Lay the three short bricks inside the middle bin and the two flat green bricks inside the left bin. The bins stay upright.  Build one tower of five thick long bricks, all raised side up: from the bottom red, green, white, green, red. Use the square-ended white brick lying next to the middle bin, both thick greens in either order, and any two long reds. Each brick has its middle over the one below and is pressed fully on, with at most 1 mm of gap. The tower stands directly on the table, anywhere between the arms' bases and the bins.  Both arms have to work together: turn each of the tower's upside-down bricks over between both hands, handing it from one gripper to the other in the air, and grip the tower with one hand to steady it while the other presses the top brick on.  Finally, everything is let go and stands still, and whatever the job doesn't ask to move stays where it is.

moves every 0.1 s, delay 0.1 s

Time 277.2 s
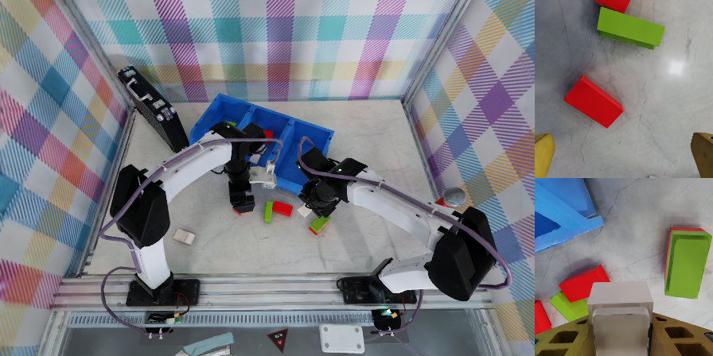C560 R526686335488598514569519430031 L480684341504599488509487401089

R528517480482501486490 L491505492502513515500
R523516481485500488490 L491502494502510512505
R519514481487499490490 L491500495501508511505
R517515481488499491490 L492499495500507510500
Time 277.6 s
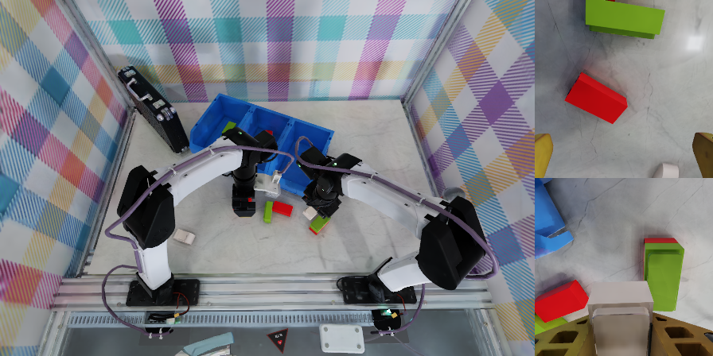C560 R530689334493599508569511428031 L479686340494600494500494400094

R518517480489499491490 L492499494500507509500
R518520480488500491490 L492500494500507509500
R517520481489500492490 L492500493500507509500
R515517484490500493490 L492500493499506508500
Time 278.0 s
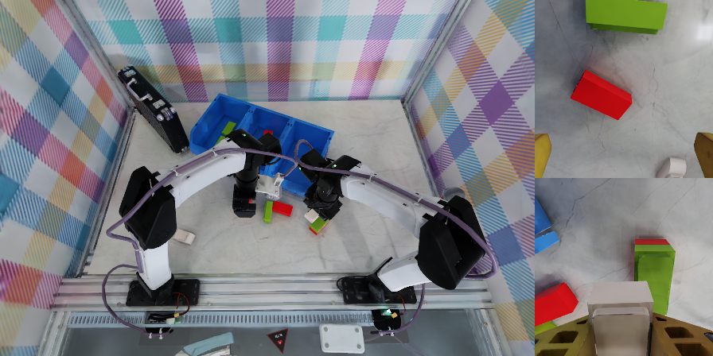C560 R532691332495600505570507429031 L480685340490599498495497400094

R513514486491500494490 L492500493500507509500
R511511488492500494490 L491500493501508511500
R510510488492500494490 L491500493501507510500
R511510488492500494490 L491501493499505509500
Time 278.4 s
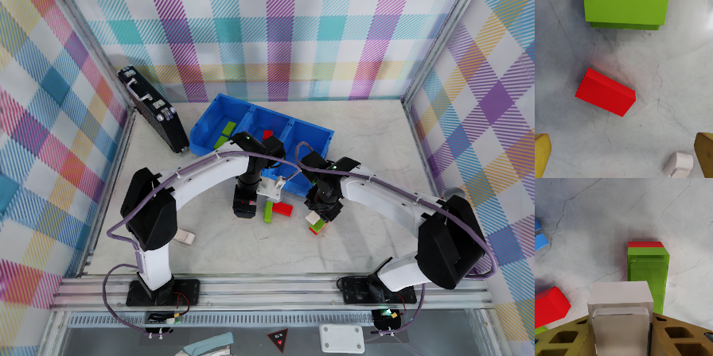C560 R532692331496600505570507429031 L480685340486599503490501401094

R511510487492500494490 L490501494498503507500
R511508488492500494490 L490501493497502506500
R509505489494500495490 L491501493496502506500
R508502491495500496490 L491501492496502506500
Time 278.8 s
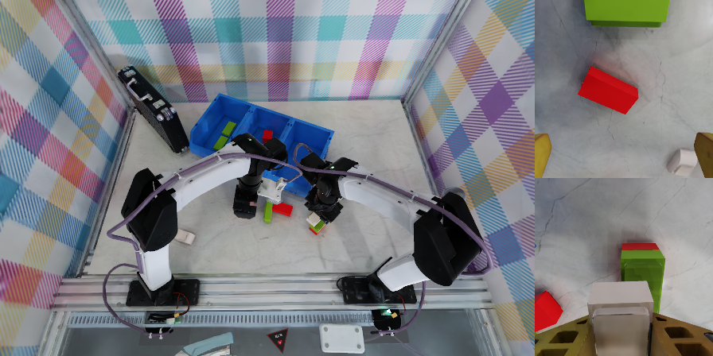C560 R533695330499600501570502429031 L479685340484599504489502401094

R506500492496500498490 L492501493496502505500
R504500495497500498490 L495501495497501504500
R502500497 L497500497
hold
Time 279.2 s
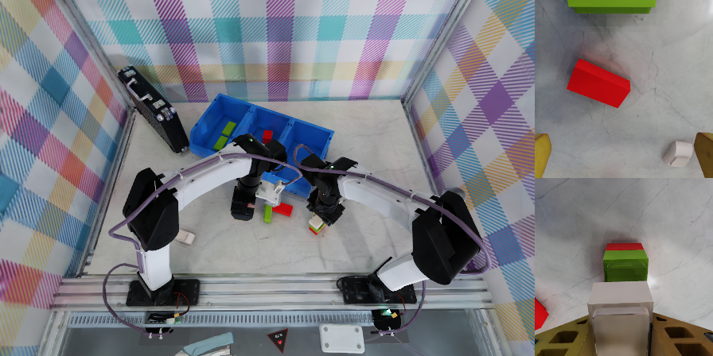C560 R535695328501600498570498429031 L477686339480598501488498401094

hold
R499499501 L502499501
R498499501 L502499501
R498499501
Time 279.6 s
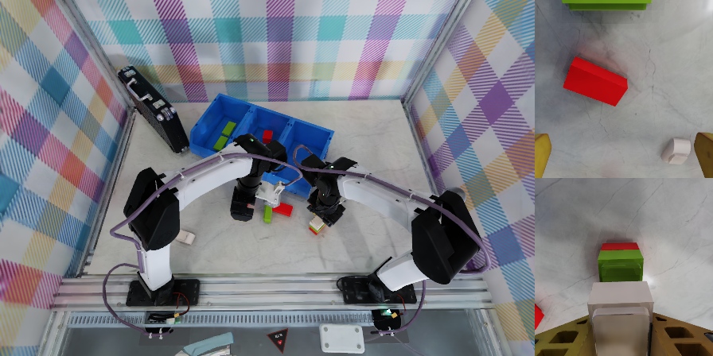C560 R535695328501600497570497429031 L477685338479598500487498401094

R498499501
R498499501
R499499501
R499499502
R499499502
R499499501
R498499501
R499499502
R499499502
R499499502
R499499501
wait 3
R500502501
R502505502501500501490
R502506502
R503508502
R504511502500500502490
R504512502
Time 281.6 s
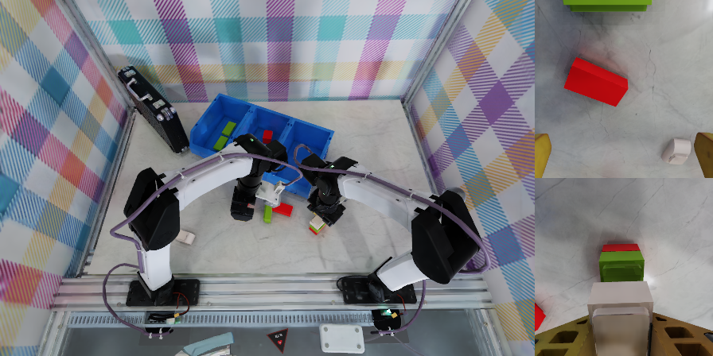C560 R536695328501600497570497428031 L477685339479598500487498401094

R503510502
R500508502
R500507502
R500507501
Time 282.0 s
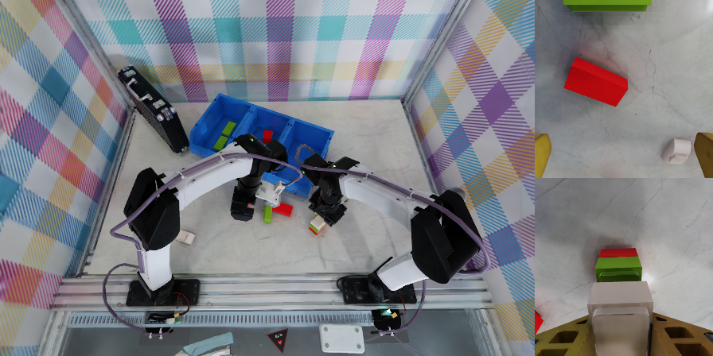C560 R536696329500600496570497428031 L477685339479598500487498401094

R501507501
R501506501
R500504502
R499502502
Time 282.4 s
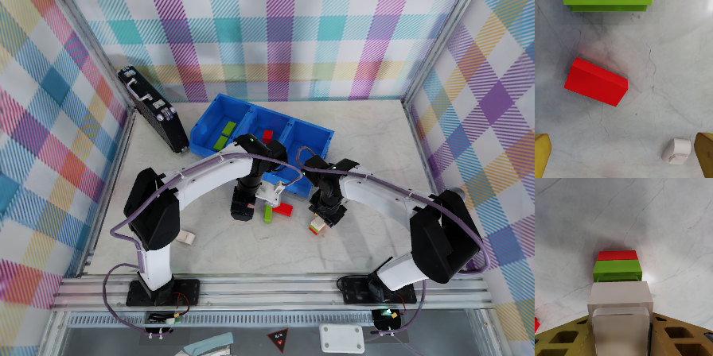C560 R537697329500600497570498429031 L477685339479598500487498401094

hold
hold
hold
hold
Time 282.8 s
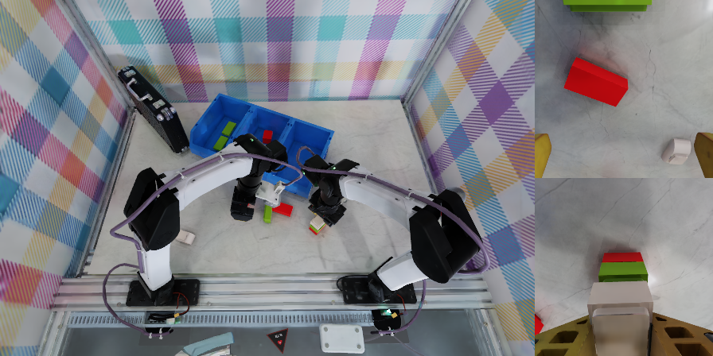C560 R536698329499600497570499429031 L477685339479598500487498401094

R502502499
R503504499
R502506500
R501507501
R501506501
R501506500
